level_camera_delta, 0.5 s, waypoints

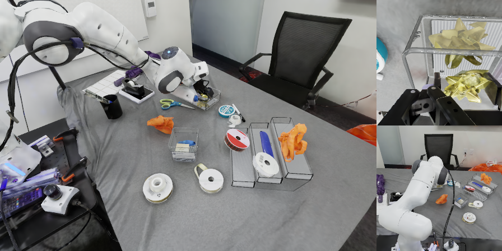R 51 562 831, 42 84 35, -71 6 70, 58. Camera 599, -5 68 73, 100 8 0

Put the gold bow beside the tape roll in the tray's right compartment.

R498493503501500499499
